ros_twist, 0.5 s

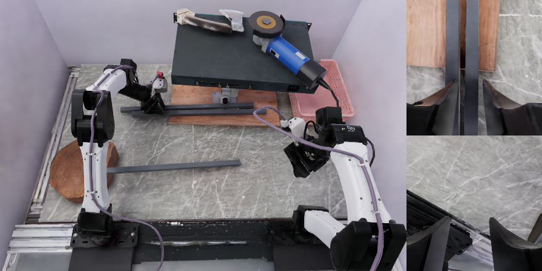R 166 -303 149, 26 20 -95, 59 -81 -1, 49. L 464 150 57, 1 -82 -58, -100 -2 1, 32. Camera -210 21 958, 52 -2 -85, -2 -100 2

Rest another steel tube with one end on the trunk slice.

right_twist: {linear: {x: 0.000, y: 0.000, z: 0.000}, angular: {x: 0.00, y: 0.00, z: 0.00}}
right_gripper: {position: 0.048}
left_twist: {linear: {x: -0.008, y: -0.001, z: -0.019}, angular: {x: 0.00, y: 0.00, z: 0.01}}
left_gripper: {position: 0.031}
